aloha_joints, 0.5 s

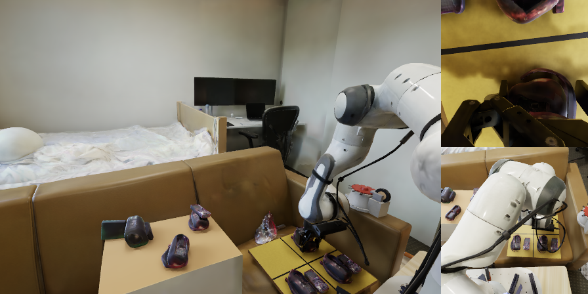R joints -38 68 2 -106 -19 172 -3, 453 -289 81, 0 0 -100, 24 97 0, 72. Camera 1 467 776, 81 -52 -28, -54 -84 0
[-0.661, 1.179, 0.035, -1.846, -0.333, 3.006, -0.054, 0.85]

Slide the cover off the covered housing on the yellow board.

[-0.659, 1.167, 0.036, -1.858, -0.332, 3.004, -0.052, 1.00]
